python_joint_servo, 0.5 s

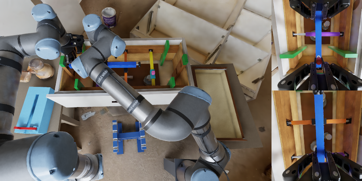R joints -38 -135 -40 -97 90 137, 595 184 747, -1 -1 -100, -100 -7 2, 27. L joints -76 -100 -84 -85 90 100, 583 350 794, 0 0 -100, -100 -7 0, 21. Camera 148 6 1476, 37 -1 -93, 4 -100 2
right.servo_j([-0.672, -2.351, -0.692, -1.687, 1.572, 2.391])
right.gripper.move(0.027)
left.servo_j([-1.329, -1.752, -1.470, -1.490, 1.573, 1.740])
left.gripper.move(0.021)

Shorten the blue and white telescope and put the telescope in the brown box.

right.servo_j([-0.669, -2.349, -0.691, -1.679, 1.576, 2.394])
right.gripper.move(0.000)
left.servo_j([-1.328, -1.753, -1.499, -1.463, 1.571, 1.741])
left.gripper.move(0.001)
